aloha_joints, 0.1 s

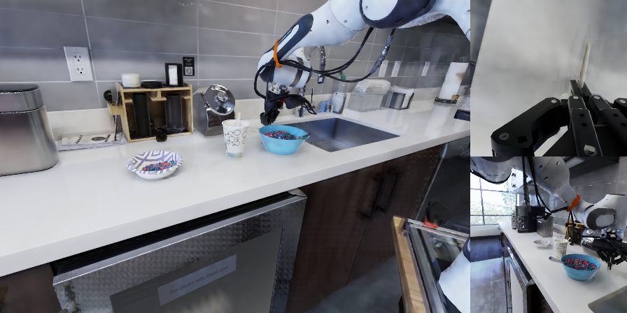R joints -27 41 -15 -87 25 139 -45, 605 -463 23, 24 -5 -97, 16 99 -1, 5. Camera 299 479 325, 39 -83 -40, -90 -44 4
[-0.463, 0.716, -0.264, -1.525, 0.433, 2.418, -0.788, 0.05]

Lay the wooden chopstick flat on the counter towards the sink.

[-0.479, 0.729, -0.250, -1.516, 0.448, 2.436, -0.792, 0.00]
